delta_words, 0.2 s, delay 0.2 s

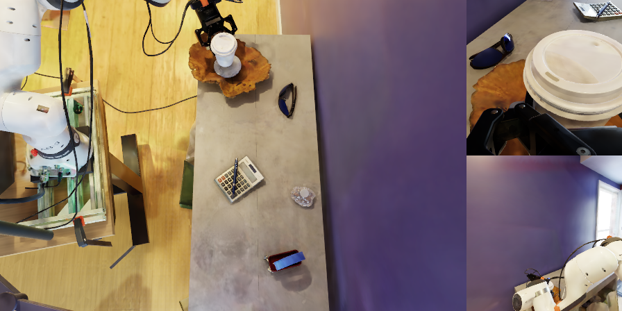R -27 1070 723, 42 45 -79, -89 3 -46, 78. Camera 1192, 0 95 30, 100 0 0

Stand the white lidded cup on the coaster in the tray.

R right 10 down 32 near 1 tipnear 2 ccw 1 open 1
